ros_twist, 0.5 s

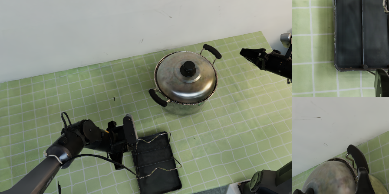R 412 -397 192, 80 49 -35, 8 -65 -75, 41. L 218 60 98, -5 -46 -88, -100 2 5, 3. Camera 22 52 831, 44 -11 -89, -24 -97 0

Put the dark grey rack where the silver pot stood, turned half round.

right_twist: {linear: {x: 0.000, y: 0.000, z: 0.000}, angular: {x: 0.00, y: 0.00, z: 0.00}}
right_gripper: {position: 0.042}
left_twist: {linear: {x: 0.003, y: 0.002, z: 0.043}, angular: {x: 0.00, y: 0.00, z: 0.00}}
left_gripper: {position: 0.000}
